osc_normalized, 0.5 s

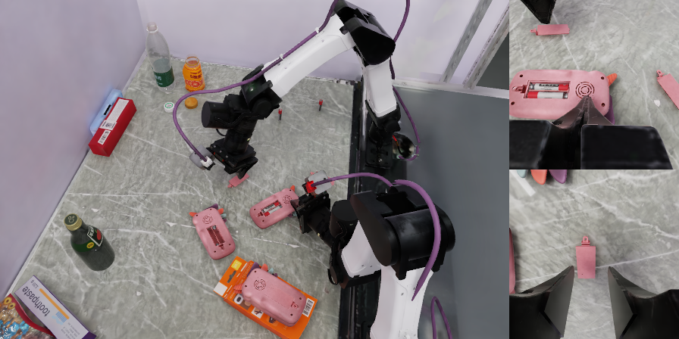R 370 -100 45, 25 33 -91, 83 -55 3, 41. L 207 -40 39, 67 -72 -21, -73 -68 2, 0. Camera 216 461 850, 10 -58 -81, -98 -19 1

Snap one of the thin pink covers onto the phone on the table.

[-0.006, 0.004, -0.046, -0.008, 0.017, -0.013, 0.03, 0.000, 0.000, 0.000, 0.000, 0.000, 0.000, 1.00]
